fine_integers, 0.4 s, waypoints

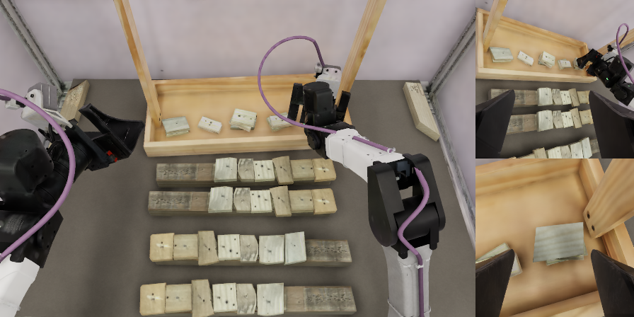R 603 -194 81, 86 -19 -47, -21 -98 0, 88. L 355 225 336, 93 -30 -20, -13 -81 57, 88. Camera -20 6 875, 51 1 -86, 1 -100 -1
60309,-19446,8129,25863,-2774,15597,8780,35506,22542,33569,20463,3296,15114,8780

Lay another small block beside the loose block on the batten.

61006,-20054,8995,25527,-3008,15904,8780,35508,22541,33597,20456,3292,15123,8780
